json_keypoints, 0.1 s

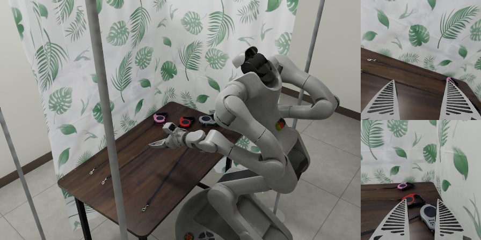R 310 -262 163, 93 -6 -35, -7 -100 -1, 71. L 377 189 206, 89 -18 -42, 0 -92 39, 119. Camera -562 1275 1283, 49 -66 -56, -81 -59 0
{"right": {"points": [198.0, -254.7, 204.6, 313.3, -216.9, 163.1, 307.0, -307.4, 162.2]}, "left": {"points": [270.6, 210.6, 256.6, 377.5, 125.4, 233.1, 377.0, 253.2, 178.6]}}

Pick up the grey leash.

{"right": {"points": [188.3, -252.5, 187.1, 302.8, -227.1, 144.6, 297.5, -295.3, 144.5]}, "left": {"points": [285.2, 196.4, 254.1, 388.2, 106.5, 231.2, 392.0, 232.7, 173.4]}}
